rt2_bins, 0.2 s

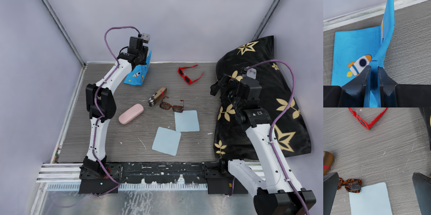R 315 -277 260, 91 1 -41, -15 -92 -35, 89. L 610 112 177, 82 -14 -55, -25 -96 -13, 9. Camera -115 -8 856, 50 1 -87, -1 -100 -2

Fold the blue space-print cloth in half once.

0 128 128 128 128 128 128 0 128 128 128 128 128 128 255
